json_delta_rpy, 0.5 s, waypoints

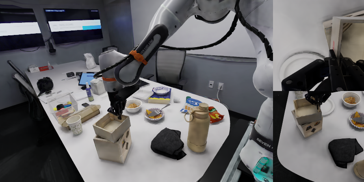R 560 221 185, -1 -2 -100, -26 96 -1, 6. Camera 32 516 603, 71 -57 -42, -66 -75 -10

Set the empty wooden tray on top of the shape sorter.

{"arm": {"position": {"x": 4.2, "y": 9.1, "z": -5.2}, "rotation": {"roll": 1.0, "pitch": -0.5, "yaw": -0.8}, "grip": 0.37}}
